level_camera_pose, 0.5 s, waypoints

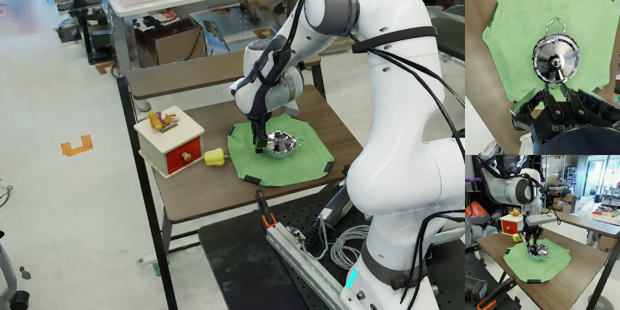R 76 1015 1129, 2 100 1, 13 0 -99, 37. Camera 1044, 0 68 73, 100 0 0
R519754532502600501513500401037

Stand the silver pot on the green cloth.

R518753532501600500513500401059
